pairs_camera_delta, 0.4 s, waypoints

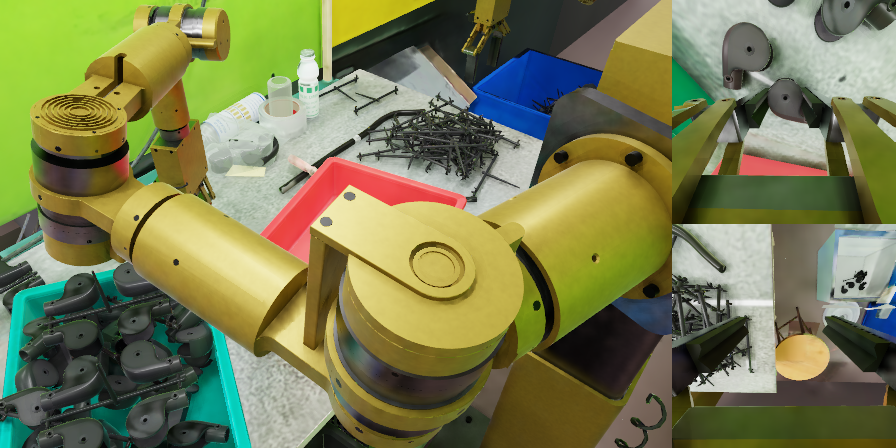R 333 -342 1251, 0 75 66, 64 -51 58, 91. L -232 34 932, 0 74 68, 19 -66 72, 39. Camera 670, 1 -74 -67

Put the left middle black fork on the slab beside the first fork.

R: position x=+0 y=+0 z=+0 rotation rx=+0.0 ry=+0.1 rz=+0.0 | L: position x=+0 y=+0 z=+0 rotation rx=-0.1 ry=+0.0 rz=+0.0 grip=+22
